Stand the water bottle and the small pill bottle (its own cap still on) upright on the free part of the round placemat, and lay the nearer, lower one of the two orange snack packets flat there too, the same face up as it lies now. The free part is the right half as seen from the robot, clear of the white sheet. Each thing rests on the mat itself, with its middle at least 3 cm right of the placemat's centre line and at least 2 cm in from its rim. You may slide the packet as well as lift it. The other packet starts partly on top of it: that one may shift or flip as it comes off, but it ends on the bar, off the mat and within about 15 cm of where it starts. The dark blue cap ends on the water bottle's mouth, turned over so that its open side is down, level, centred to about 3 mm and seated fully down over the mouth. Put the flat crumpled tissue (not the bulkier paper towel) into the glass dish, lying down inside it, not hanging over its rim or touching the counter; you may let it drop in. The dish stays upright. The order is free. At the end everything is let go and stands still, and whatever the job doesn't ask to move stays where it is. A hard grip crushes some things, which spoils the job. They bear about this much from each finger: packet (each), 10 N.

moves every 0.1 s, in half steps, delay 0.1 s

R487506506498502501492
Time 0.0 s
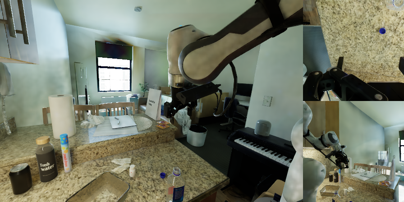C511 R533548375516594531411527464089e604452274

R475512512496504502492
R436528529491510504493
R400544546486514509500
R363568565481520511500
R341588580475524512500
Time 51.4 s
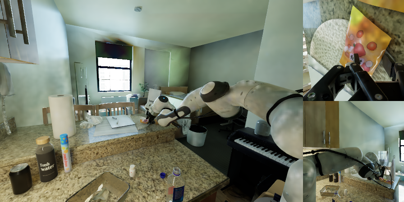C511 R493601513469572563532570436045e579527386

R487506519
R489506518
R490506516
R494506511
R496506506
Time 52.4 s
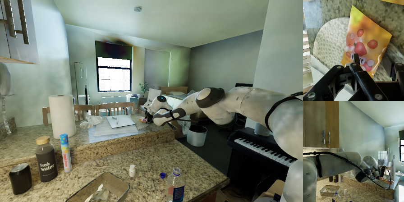C511 R490601516469571563531570436045e575533384

R502506499
R502506499
R502506499
R507500486
R512492474
R517474446
R520454420
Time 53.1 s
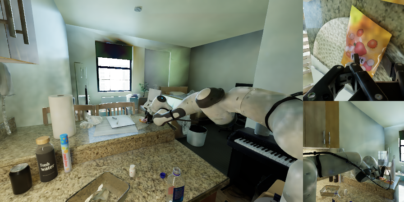C511 R490601515469571563531571436045e575530385

R523446412494510505500
R531442415487522510500
R535458429475544522460
R532476441466560531460
R528496452457578540460
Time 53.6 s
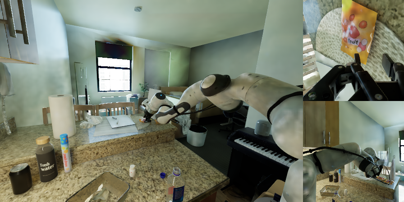C511 R488594505471573562511567426033e579516385

R522506461450588545468
R512510468447594548477
R504506474448598550487
R498502481449600552500
R497500488451600551500
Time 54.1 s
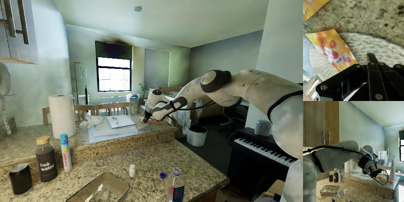C511 R488599499478585548448532421000e577513384

R496504495459588545500
R496510500466574540500
R500520504477552526500
R503526507488532517500
R506528508495520509500
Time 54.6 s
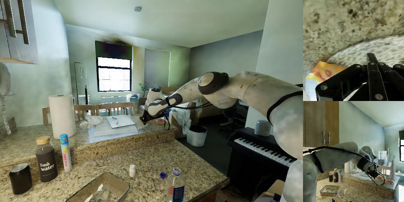C511 R487603497477590538416502445000e574516384

R505530506500512504500
R508532503502508504500
R512546497501506502500
R516560491501506502500
R517572485501506502500
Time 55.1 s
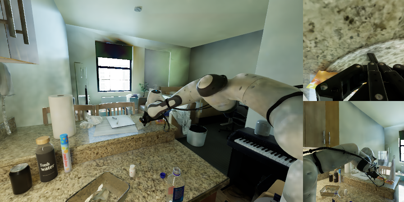C511 R487605497477590538415500448000e574518384

R524574476
R531572466
R536572455
R543572445
R548574436496502495500
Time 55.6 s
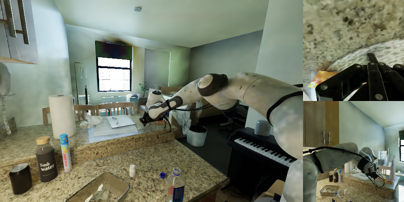C511 R487605497474587541414499449000e575516384

R553574429492502493500
R553576429490502492500
R551576430486504489500
R551576435486504489500
R549576438486504489500
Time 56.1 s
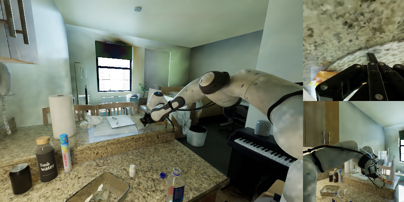C511 R487605496472586543414498449000e577513384

R548576441488502488500
R548576443488502488500
R547576443489502490500
R547576443489504490500
R547576443489504490500
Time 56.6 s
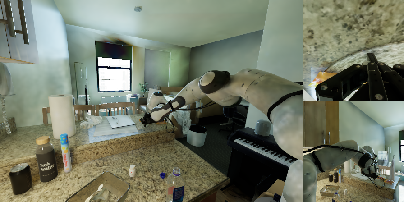C511 R488605495473586543414499449000e577513384

R547576443486504489500
R547576443486502489500
R547576443486502489500
R542564452486502489500
R536552459486502489500
R528530470486502489500
R520510482486502489500
R515498500489506490500
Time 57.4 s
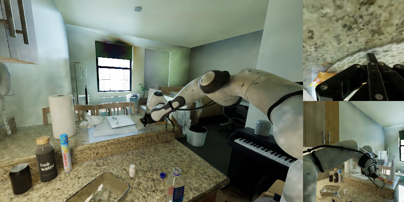C511 R488605495474587542414499449000e576513384

R508486523492510493500
R508484551498516496500
R507484574502522499500
R507494572504522500500
R508504565504518500500
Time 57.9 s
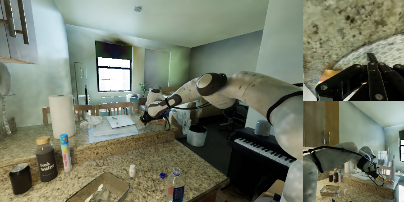C511 R489603500480590540409499458000e572518383

R507516545504512500500
R509520533506508499500
R511530519505504497500
R515546509
R517562499
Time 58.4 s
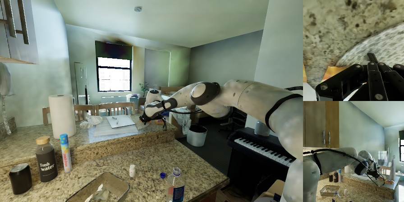C511 R487605505481589542408498461000e567526382

R519578493
R521592484
R521604475
R524616460
R526628446
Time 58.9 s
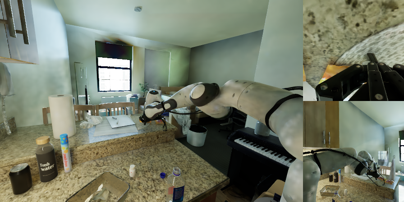C511 R487605505481588544408500461000e567526382

R528628445
R528626445492502497500
R528628445490502498500
R528628445488502497500
R528628445487502495500
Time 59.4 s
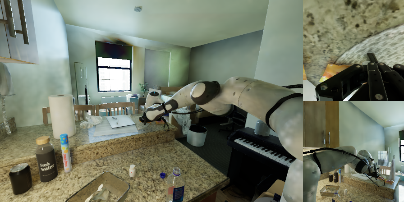C511 R487605505480586547408500461000e568524382

R528628445487502495500
R528628445487502495500
R528628445487502495500
R528628445487502495500
R528628445487502495500
R528628445487502495500
R528628445487502495500
R528628445487502495500
R500500500500500500500
hold
R505496496
R506498495
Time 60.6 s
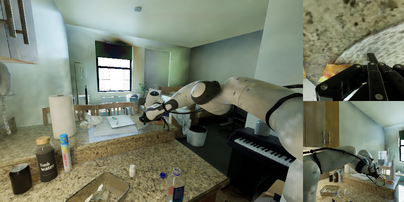C511 R487604505480586548408500461000e568523382

R506498495e507486501
R506498495
R506508495
R507522497
R508538494
R507556492
R508568488
R510580484
R510584480
R511586475
R513588470
R513588466
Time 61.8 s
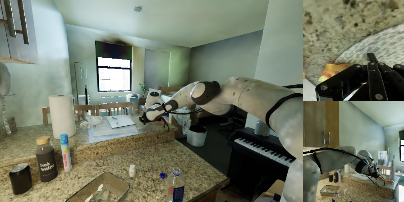C511 R486605505479585548408500461000e568523382

R515590460
R515592456
R517594450495502498500
R517596446492502497500
R519596441492502497500
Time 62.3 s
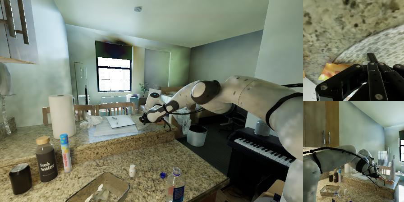C511 R486605505478583551408500461000e569522382

R519598436489502496500
R519602432489502494500
R521606426486502493500
R522610419484500494500
R522614415483500492500
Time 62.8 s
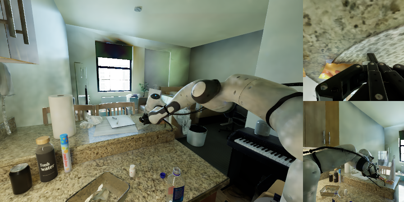C511 R486605505477581554408500461000e569521382

R523620417481502493500
R521624417481502491500
R522628419481502491500
R523632421481502491500
R521636422480502490500
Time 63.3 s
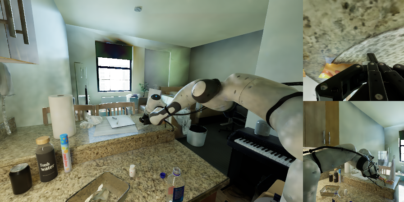C511 R486605505476580555408500461000e569520383

R521638422480502490500
R521640422480502490500
R521642422480502490500
R522644424480502490500
R522646424480502490500
R522648424480502490500
R522648424480502490500
R522650424480502490500
R500500500500500500500
hold
R505496496
R507498497
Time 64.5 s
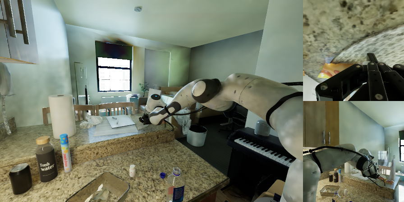C511 R486604505476580555408499461000e569520382

R507498497e504488500
R512486492497502499526
R516476486497506499526
R527476481490520502524
R540476477484534503515
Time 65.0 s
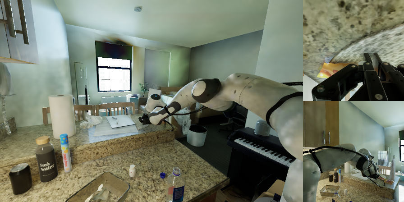C511 R486604504476581554407497464024e569518382

R550478475480544505506
R556478474479550503500
R551484477483542501500
R544490480487532500500
R535496486493522499500
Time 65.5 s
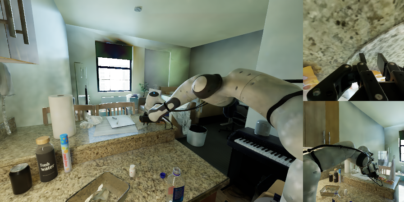C511 R490604501484586549402491485027e569514382

R532502492497514497500
R529508491498510496500
R529516491498508496500
R531532486498508496500
R530546480498508496500
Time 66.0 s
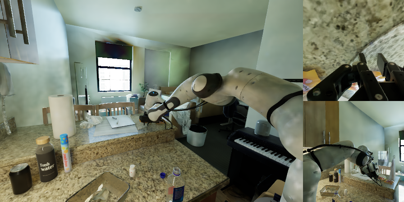C511 R490604501486586549401490488027e568514381

R532562474498508496500
R532578470497506497500
R534582458497506497500
R535588447494506496500
R537588432494504496500
